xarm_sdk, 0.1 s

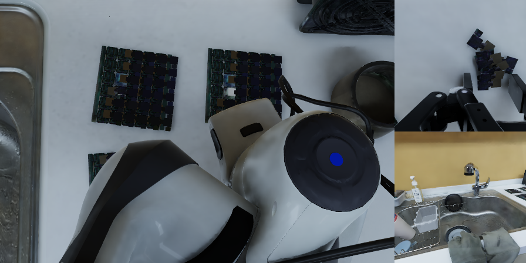R 513 -341 15, 0 0 -100, -90 44 0, 42. Camera 453 -208 699, 23 -13 -97, -3 -99 12
arm.set_servo_cartesian([513.5, -341.1, 14.9, 180.0, 0.1, -116.4])
arm.set_gripper_position(402)

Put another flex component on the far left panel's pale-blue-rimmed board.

arm.set_servo_cartesian([513.7, -340.8, 14.9, 180.0, 0.2, -116.4])
arm.set_gripper_position(361)
